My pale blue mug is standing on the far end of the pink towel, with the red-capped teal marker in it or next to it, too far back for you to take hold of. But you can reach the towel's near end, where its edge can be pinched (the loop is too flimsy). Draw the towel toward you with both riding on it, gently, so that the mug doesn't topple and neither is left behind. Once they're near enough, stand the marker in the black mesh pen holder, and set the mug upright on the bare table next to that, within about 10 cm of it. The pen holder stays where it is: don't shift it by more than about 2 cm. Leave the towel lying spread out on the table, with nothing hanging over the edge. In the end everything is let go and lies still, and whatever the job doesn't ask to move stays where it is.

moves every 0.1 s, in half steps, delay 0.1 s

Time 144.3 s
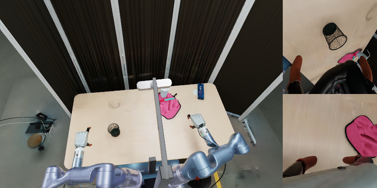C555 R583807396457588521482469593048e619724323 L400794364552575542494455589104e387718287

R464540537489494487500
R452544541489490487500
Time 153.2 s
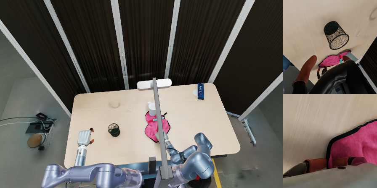C555 R526844373484598494460498592007e585757336 L405795366552577537495460591042e387716290

R489500485 L544502519490502497500
R490498481 L554506522484502498500
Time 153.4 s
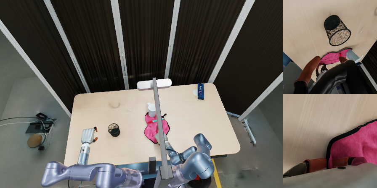C555 R525845372483598494460498592007e585759335 L410795368553578534495463593035e388715292

R488500479 L558502522488504497500
R488500481 L556502522488504499500
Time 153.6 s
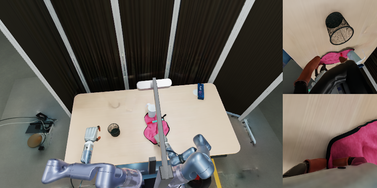C555 R524844369483598494460499592007e584760334 L416796370554579529496468595035e388714295

R488500479 L564506525484502496500
R490500481 L562502522488504495500
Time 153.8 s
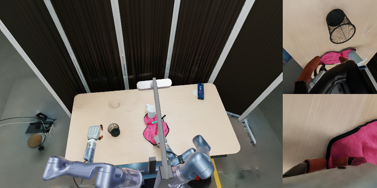C555 R523844367484598495460498592007e583761333 L421797372553581525497473596035e388713298

R490500481 L558504522488504497500
R490498481 L564508523484504498500
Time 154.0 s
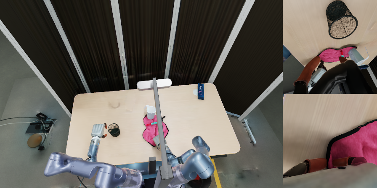C555 R522845365483598494460498592007e582762332 L426797374554581521497477597035e389713303

R488500481 L562502522486504495500
R488500481 L560504520486504495500
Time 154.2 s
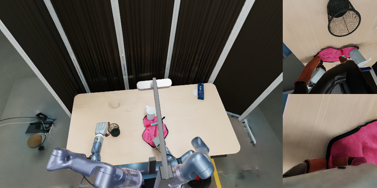C555 R521844363483598494460499592007e582763332 L432798376555582516498482598035e391713308

R490500479 L560506522486504499500
R490500481 L562504522488504497500
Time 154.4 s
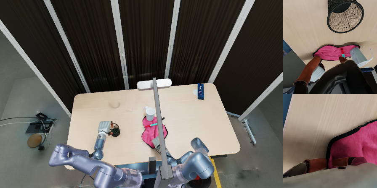C555 R519845361483598494460498592007e581764331 L437798378556582511499487599035e393712313

R491500485 L551502517490502497500
R493498487 L541504514492502497500
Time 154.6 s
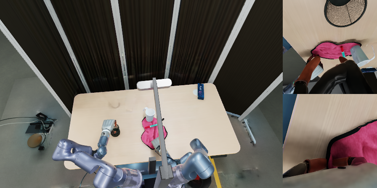C555 R518845359483598494460499592007e580765330 L443799380556582507500491600035e396712319

R495500489 L535502512494502497500
R495500491 L527502509494502499500
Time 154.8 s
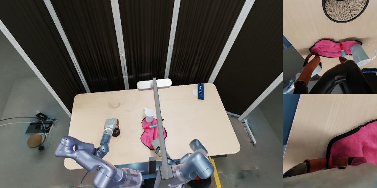C555 R518844358483598494460499592007e579765329 L447799382557582505500494600035e398712322

R497500494 L523502508
R498500496 L519500508496502500500
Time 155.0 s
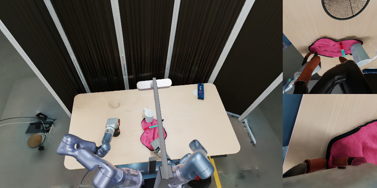C555 R517845357483598494460499592007e579766328 L449799382557582503501496600035e399712324

L510500505
R498500498 L510500505
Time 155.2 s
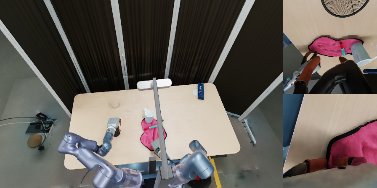C555 R517845357483598494460499592007e579766328 L451800383557582501501497600035e400711326

L510500505498500500500
R498500498 L514500505
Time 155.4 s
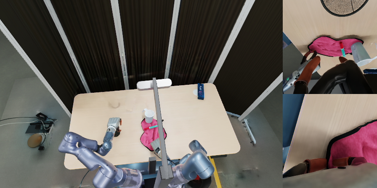C555 R517844356483598494460499592007e578766328 L451800383557582501501498600035e401711326

R498500498 L513500507498502500500
L510502505
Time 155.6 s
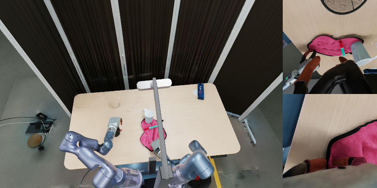C555 R516844356483598494460499592007e578766328 L452800384558582500501499600035e402711327

R500500500500500500524 L506500503
R502500500500500500524
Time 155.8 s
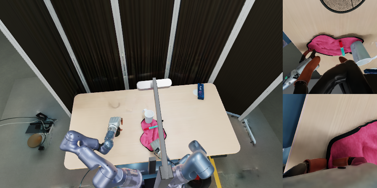C555 R516845356483598494460499592008e578767328 L453800384558582500502499600035e402711328

R502500500500500500515
R502500502500500500505
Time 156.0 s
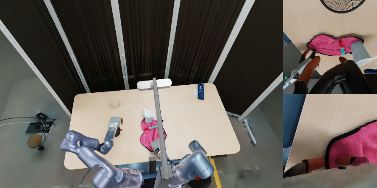C555 R516845356483598494460499592020e578767328 L453800384558582500502499600035e402711328

hold
hold
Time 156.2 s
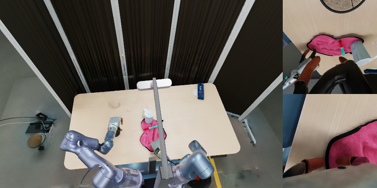C555 R516845356483598494460499592021e578767328 L453800384558582500502499600035e402711328

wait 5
R500490498 L511502507500504504540
R503480494 L522504516499508506540
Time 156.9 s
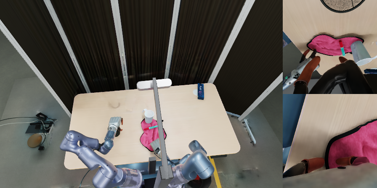C555 R516844356483598494460499592021e578766328 L454800384557582499503499600042e403711329

R518466500504502502540 L543504530499514510540
R531456507506504503540 L554506540499520514531
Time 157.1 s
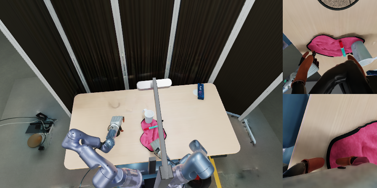C555 R517842355482598494460498592030e580766328 L456801387554584497506500600071e405710332

R535460508504504502540 L555504538499518512520
R543464512506504505540 L551506535499516512508
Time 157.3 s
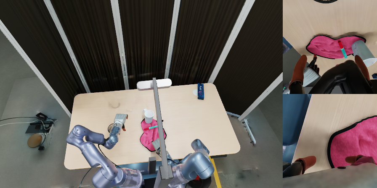C555 R520837356481598496461496592061e583764329 L462801391550587493513501599091e410710336

R557464518507506509530 L553506535501518514500
R564462523509508509513 L556506538501520514500
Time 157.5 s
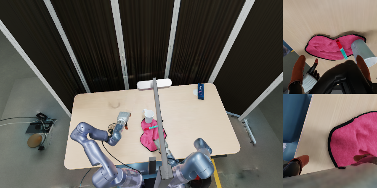C555 R524833357478598498463494593088e587762330 L467802394545589490519501598094e416709340

R545476515506504505500 L536506524499512508500
R543476514506504505500 L536506524499512508500
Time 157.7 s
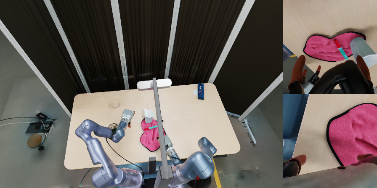C555 R530830359475597501465490593093e592759330 L472802398540591488525502597094e421708343

R551468515505504507500 L541510530499516514500
R564464521509506507500 L555508538499520514500
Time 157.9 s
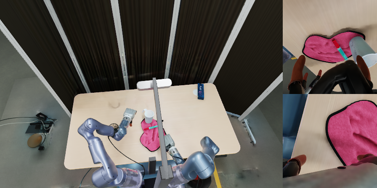C555 R533827361472596503467488594093e595756330 L475803400536592486529504596094e425708345

R547476515508504505500 L538506526499514510500
R545476515506504505500 L538506526499512510500
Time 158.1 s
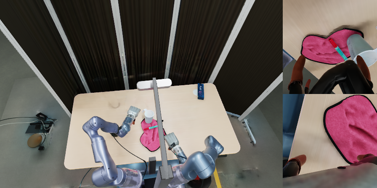C555 R539824363470595507469484594093e600752330 L480803404531594483535505593094e430707347

R551466517505506509500 L543508530499516514500
R564462521507508509500 L555506536499520514500
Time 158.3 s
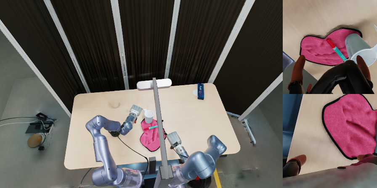C555 R543821364467594508471481594093e603749330 L484804407526595481539507592094e435706349

R547474513506504505500 L538506524499512508500
R547476513508504505500 L538508526499512508500
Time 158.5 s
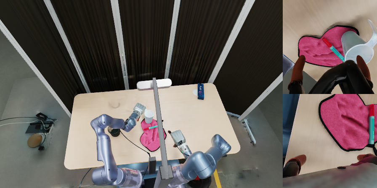C555 R549817366465593512474478594094e607745329 L489804410521596480545509589094e441706350

R551468517507506509500 L541510532499516514500
R566464521507506507500 L555508536501518514500
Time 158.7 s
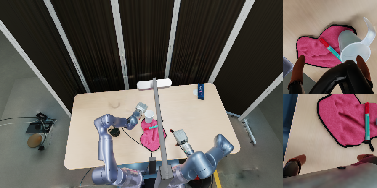C555 R553814368462591514476476594094e610742328 L492805413516596479548511587094e446706350

R545474515506504505500 L540506524499512510500
R541480512506504503500 L528514517499510508500
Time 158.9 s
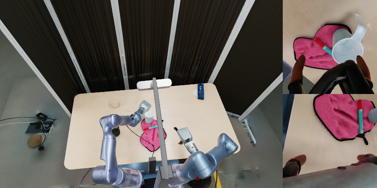C555 R559811370459590517479473594094e612738327 L498806417510597478553514584094e453706351

R539478512506504505500 L522516518499510508500
R545478513506504503500 L523518514499510506500
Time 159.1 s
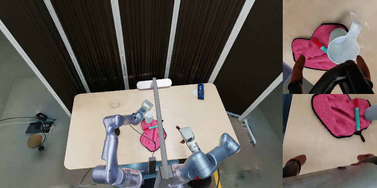C555 R562809371458589519481471594094e614735327 L500807419507597478555515582094e458707350

R533482509504502502500 L521514512500506504500
R527486507504502502500 L513512509500504504500
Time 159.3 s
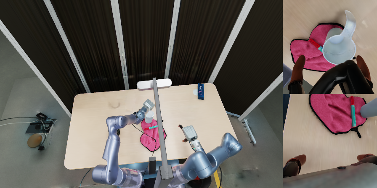C555 R566806373456587521483469593094e615733326 L502808420504597477557516580094e461709350

R522490504 L511510507500504504500
R518492502502502500500 L507510507
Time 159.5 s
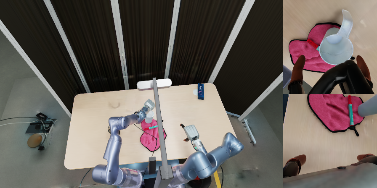C555 R568805374456587522484468593094e616731325 L504809421503597477558517579094e464710350

R516492504 L506510505500504502500
R514494503502502502500 L504510504
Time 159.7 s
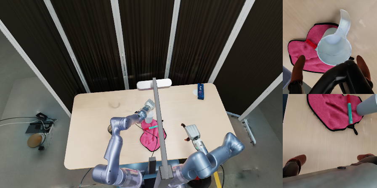C555 R570804374455586523484467593094e617730325 L505810422502597477559518579094e466711349

R514494501 L502512504500502502500
R512494501 L502512504
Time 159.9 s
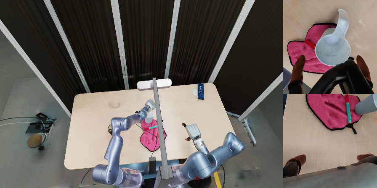C555 R571803374455586524485466593094e617729325 L505811422501597477560518578094e467712349

R514494503502502500500 L504510502500502504500
R508498501 L502506502
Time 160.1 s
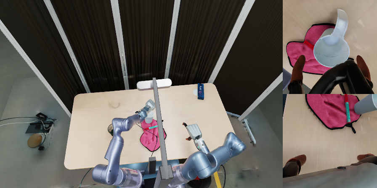C555 R572803375455586524485466593094e617728325 L506812422501597477560518578094e468713349

R504500498
hold
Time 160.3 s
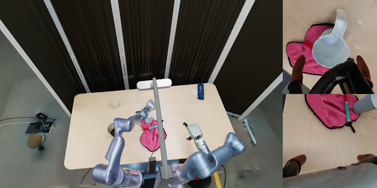C555 R573802375455586525486466593094e618728325 L506813423500597477560519578094e470714348

hold
hold
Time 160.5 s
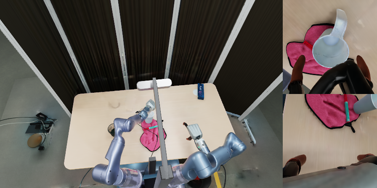C555 R573802375454586525486465593094e618728324 L506813423499597477560519578094e470714348

L498504500
L498510498
L499524494
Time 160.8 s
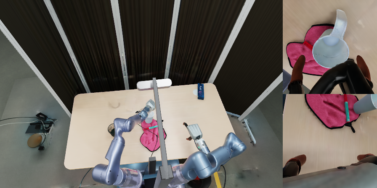C555 R573802375454585525486465593094e618728324 L506813423499597477560519577094e470714348

L499536492
L499542490
